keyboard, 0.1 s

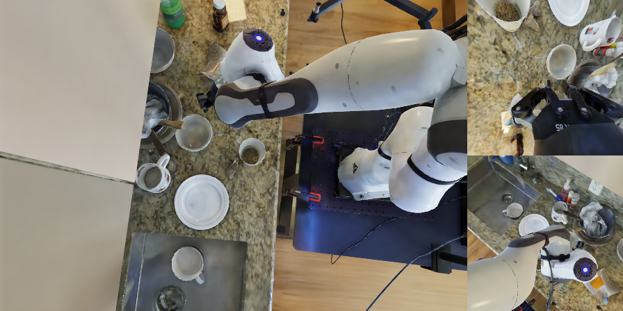R -70 865 298, -36 93 -12, -89 -38 -26, 35. Camera 1181, 0 99 16, 100 0 0

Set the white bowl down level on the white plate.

> a1 f2 s2 i1 q1 l1
